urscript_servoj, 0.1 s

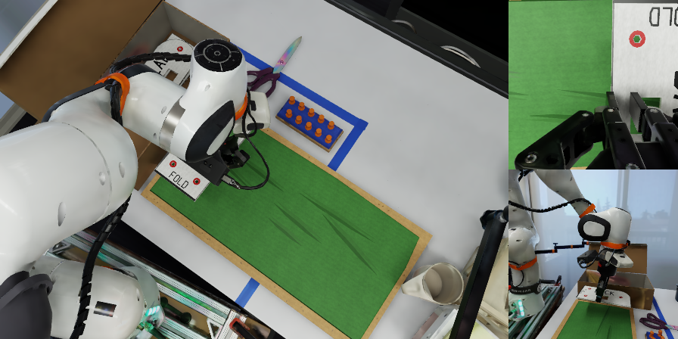R joints 16 -13 -27 -155 -8 133 7, 342 -62 136, -20 3 -98, 19 98 -1, 19. Camera 142 -297 1051, 22 17 -96, 45 -89 -5
servoj([0.2747, -0.2224, -0.4717, -2.7040, -0.1465, 2.3202, 0.1198])
rq_move(200)

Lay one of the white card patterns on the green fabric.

servoj([0.2519, -0.1010, -0.5480, -2.8024, -0.1334, 2.5406, -0.0129])
rq_move(254)
